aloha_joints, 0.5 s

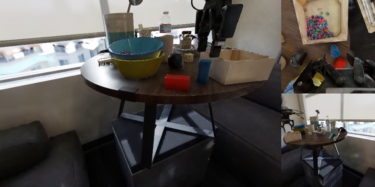R joints 14 -20 6 -138 1 119 -38, 410 149 83, 1 0 -100, -85 53 0, 64. Camera 213 494 162, 73 -49 -47, -58 -82 -5
[0.242, -0.351, 0.103, -2.417, 0.024, 2.078, -0.672, 0.72]

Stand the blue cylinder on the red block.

[0.242, -0.309, 0.110, -2.461, 0.021, 2.158, -0.664, 0.73]
